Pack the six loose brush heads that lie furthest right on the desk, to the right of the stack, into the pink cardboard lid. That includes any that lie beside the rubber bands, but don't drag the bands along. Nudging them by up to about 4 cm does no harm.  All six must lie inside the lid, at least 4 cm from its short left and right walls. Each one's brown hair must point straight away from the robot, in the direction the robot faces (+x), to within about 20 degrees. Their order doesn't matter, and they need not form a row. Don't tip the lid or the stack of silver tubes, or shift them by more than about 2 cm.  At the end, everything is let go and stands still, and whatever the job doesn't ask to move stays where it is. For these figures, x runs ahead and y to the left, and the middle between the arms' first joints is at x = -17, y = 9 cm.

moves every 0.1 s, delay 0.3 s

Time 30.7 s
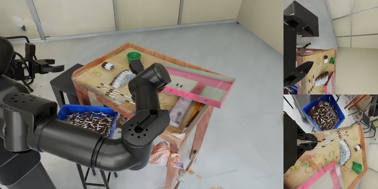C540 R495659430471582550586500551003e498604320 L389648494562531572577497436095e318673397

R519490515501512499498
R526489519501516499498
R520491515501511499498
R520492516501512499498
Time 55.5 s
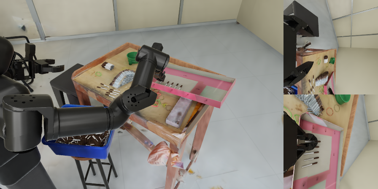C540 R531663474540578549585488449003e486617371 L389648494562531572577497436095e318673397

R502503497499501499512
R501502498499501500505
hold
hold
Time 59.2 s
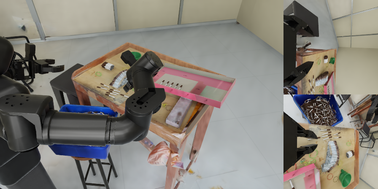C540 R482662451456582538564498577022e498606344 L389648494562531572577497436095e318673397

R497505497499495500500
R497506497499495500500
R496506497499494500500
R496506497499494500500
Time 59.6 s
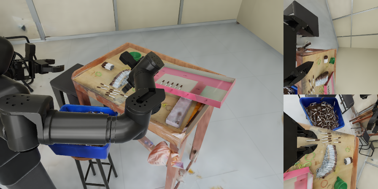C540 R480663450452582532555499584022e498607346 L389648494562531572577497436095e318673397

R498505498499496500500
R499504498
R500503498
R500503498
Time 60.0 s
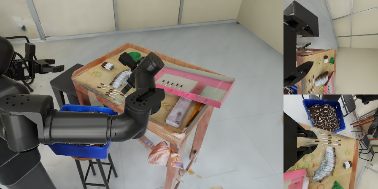C540 R478664450449582528548500588022e497607347 L389648494562531572577497436095e318673397

R500503498
R500502498
hold
hold
hold
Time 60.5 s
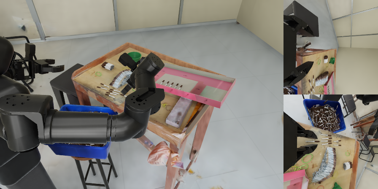C540 R478665450449582527548500588022e497608348 L389648494562531572577497436095e318673397

R500506499500502500500
R500512499500504500500
R500513499500503500500
R500511499500502500500
R500508500
R500505500
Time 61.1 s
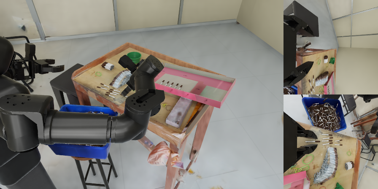C540 R479668449451582529550500586022e497608347 L389648494562531572577497436095e318673397

R500502500500500500478
R500501500500500500478
R500502500500501500486
R501502500
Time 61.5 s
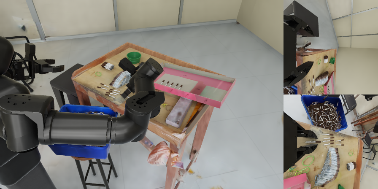C540 R478671449451582530551500586018e497609346 L389648494562531572577497436095e318673397

hold
hold
R500496500
R500489500
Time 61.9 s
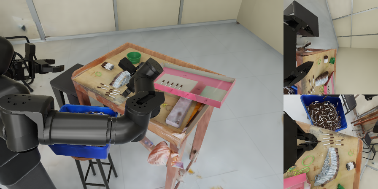C540 R478670449451582530551499586003e497609346 L389648494562531572577497436095e318673397

R500477500
R500467502
R500477503
R500490502
R500497500
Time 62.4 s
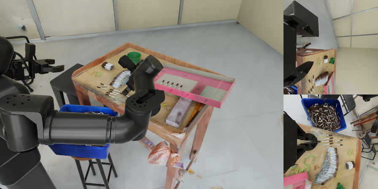C540 R479664449451582529552501585003e498607346 L389648494562531572577497436095e318673397

R499497501
R499497501
R499497501
R499498501
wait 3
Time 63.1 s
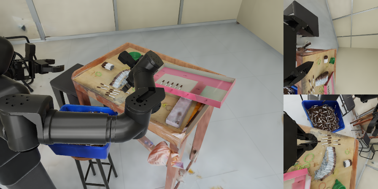C540 R479662449451582530552500586003e498606345 L389648494562531572577497436095e318673397

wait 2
R506493504500508500498
R512487508501516500498
R518485510502519499498
R519488511502519499498
R519489512502519499498
R520490512501519499498
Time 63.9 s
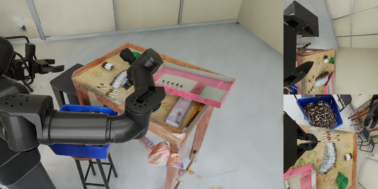C540 R482658452456582538565499576003e498605345 L389648494562531572577497436095e318673397

R520492512501519499498
R519492514502519499498
R521494513501519499498
R521495513501519500498e496512515
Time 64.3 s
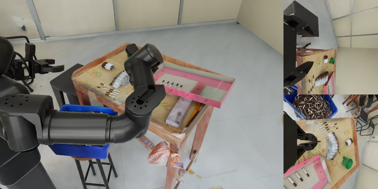C540 R491654457471581550584496554003e498604345 L389648494562531572577497436095e318673397

R521496513501520500498e494514517
R519497513501520500498
R520497514501519499498
R520498514501519500498
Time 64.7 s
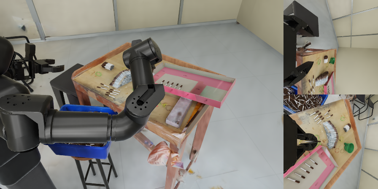C540 R501651463491581559597493524003e496607351 L389648494562531572577497436095e318673397

R520501513501519500498
R521502513501519500498
R520504513501519500498e489505522
R519506512500520500498e489501521
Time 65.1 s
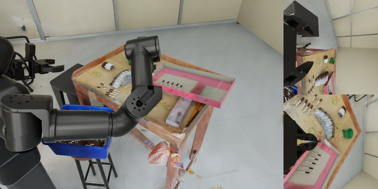C540 R509650468509580560600490499003e493611359 L389648494562531572577497436095e318673397

R522509511500520499498
R518512512500519500498
R515518509500516501498
R510520508500512501498
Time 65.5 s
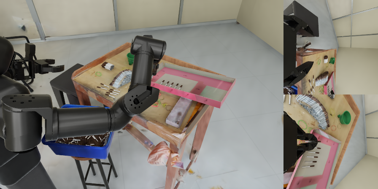C540 R519651473528578555595488470003e488614368 L389648494562531572577497436095e318673397

R507516503499508500498
R503514502499503500498e501498500
R503513502e504497496
R506513498
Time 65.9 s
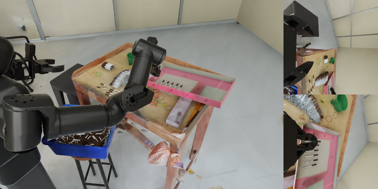C540 R525657477540578548586488450003e483617375 L389648494562531572577497436095e318673397

R503511499
R503509498
R503509498
R502507498
